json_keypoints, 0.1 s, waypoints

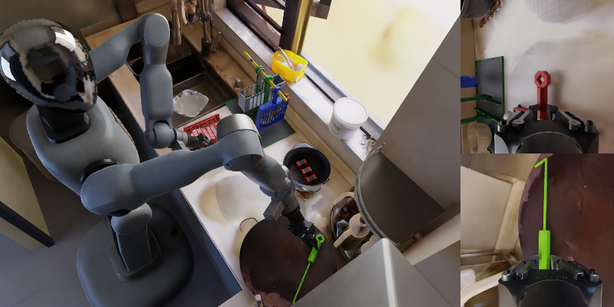R 486 -539 268, 17 -71 -69, -33 62 -71, 20. L 422 25 237, 70 -6 -71, -71 5 -71, 18. Camera 57 -670 1413, 29 45 -84, 84 -54 0
{"right": {"points": [465.8, -453.8, 350.5, 492.1, -550.9, 282.1, 479.1, -526.3, 253.8]}, "left": {"points": [338.0, 32.8, 321.5, 409.0, 26.2, 223.2, 435.8, 24.5, 249.9]}}

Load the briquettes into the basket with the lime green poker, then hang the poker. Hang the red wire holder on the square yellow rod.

{"right": {"points": [466.8, -454.2, 351.9, 488.6, -544.6, 275.4, 482.0, -532.1, 261.3]}, "left": {"points": [337.3, 32.7, 320.8, 415.4, 25.5, 229.5, 429.4, 24.6, 243.7]}}
